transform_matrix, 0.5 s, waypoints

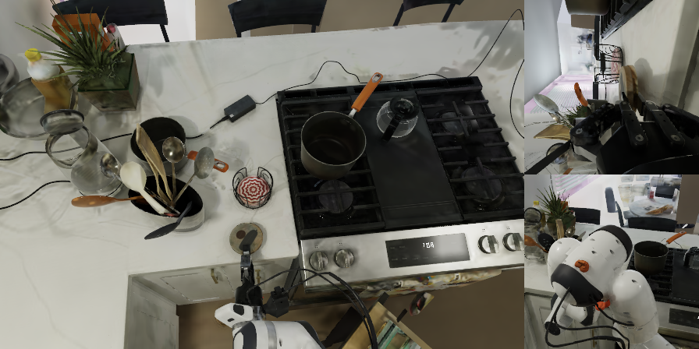R 515 1 36, 72 -66 -19, -18 9 -98, 20. Camera 298 162 1031, 32 -33 -89, -72 -69 0
matrix: -0.667 -0.177 0.724 0.515 -0.744 0.094 -0.662 0.001 0.049 -0.980 -0.194 0.036; gripper: 0.020

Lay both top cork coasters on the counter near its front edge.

matrix: -0.651 -0.130 0.748 0.530 -0.759 0.116 -0.641 0.017 -0.004 -0.985 -0.174 0.033; gripper: 0.000
